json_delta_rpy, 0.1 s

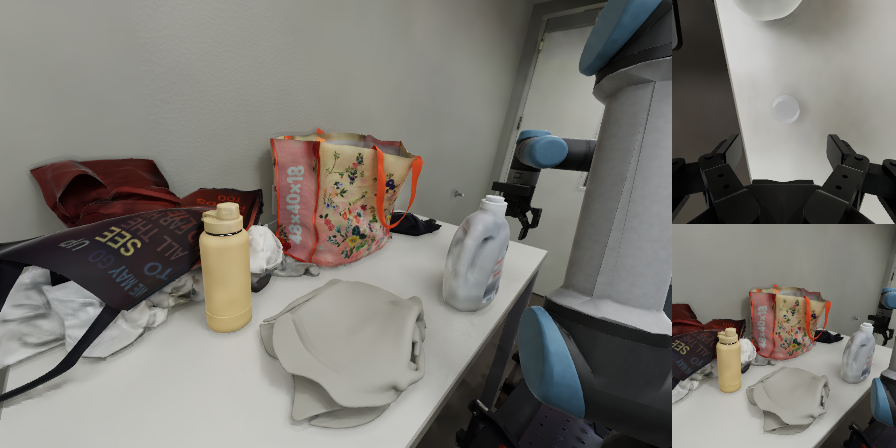R 405 -421 152, 0 1 -100, 100 0 0, 75. Camera 116 493 400, 74 -59 -31, -60 -80 7

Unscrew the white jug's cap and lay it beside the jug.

{"arm": {"position": {"x": 0.3, "y": 0.2, "z": -0.1}}}
